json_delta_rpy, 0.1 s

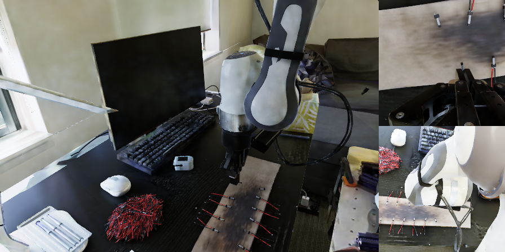R 389 51 35, 0 0 -100, 3 100 0, 5. Camera 158 611 497, 50 -75 -44, -84 -54 -5

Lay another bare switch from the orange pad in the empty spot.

{"arm": {"position": {"x": -0.1, "y": 0.2, "z": -1.5}, "grip": 0.00}}
